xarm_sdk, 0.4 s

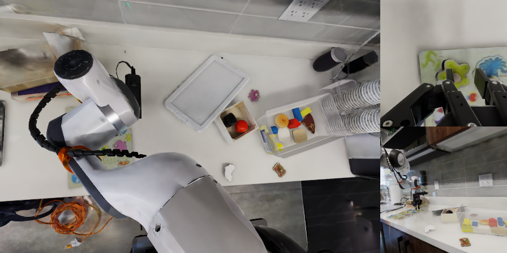R 609 352 38, -4 -2 -100, -100 -6 4, 32. Camera 454 200 700, 16 -17 -97, -4 -99 17
arm.set_servo_cartesian([609.3, 351.6, 38.0, 177.6, -1.2, -86.3])
arm.set_gripper_position(307)

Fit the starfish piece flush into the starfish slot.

arm.set_servo_cartesian([614.8, 355.6, 27.0, 179.3, -1.1, -85.9])
arm.set_gripper_position(303)
